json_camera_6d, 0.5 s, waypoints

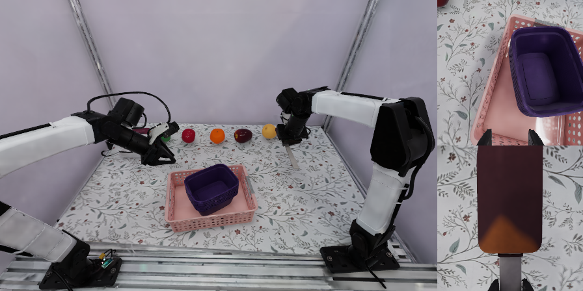R 270 -8 793, 4 51 86, 100 -4 -3, 17. L -155 41 650, 71 41 58, 35 50 -79, 29. Camera 638, -2 -78 -63
{"right": {"position": [0.270, -0.008, 0.793], "rotation": [-0.015, -0.858, 0.513, 0.999, -0.035, -0.029], "gripper": 0.017}, "left": {"position": [-0.155, 0.041, 0.650], "rotation": [0.612, -0.762, -0.210, 0.354, 0.502, -0.789], "gripper": 0.029}}

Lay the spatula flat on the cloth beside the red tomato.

{"right": {"position": [0.320, -0.034, 0.823], "rotation": [-0.093, -0.864, 0.495, 0.996, -0.076, 0.054], "gripper": 0.012}, "left": {"position": [-0.110, 0.042, 0.663], "rotation": [0.581, -0.803, -0.131, 0.428, 0.439, -0.790], "gripper": 0.028}}
